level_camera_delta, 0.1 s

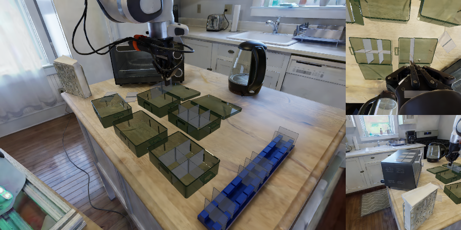R -34 272 659, 4 100 5, -69 -1 72, 2. Camera 384, -2 54 84, 100 4 0

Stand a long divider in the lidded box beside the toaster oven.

R500505503502502504498
